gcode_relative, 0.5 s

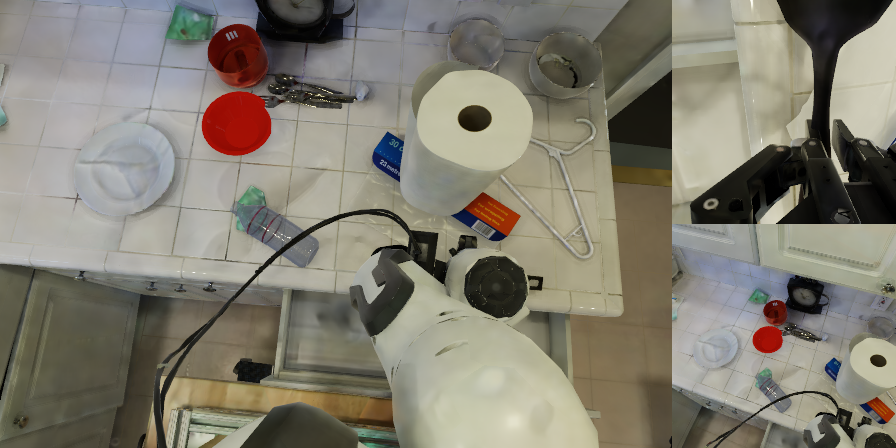R 373 -251 59, 21 -13 -97, 98 -3 22, 16. Camera 227 -34 860, 26 3 -97, 10 -100 0

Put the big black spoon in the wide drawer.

G91 G1 X-55.6 Y-34.6 Z-5.2 A-0.4 B3.5 C-0.1 S0.0
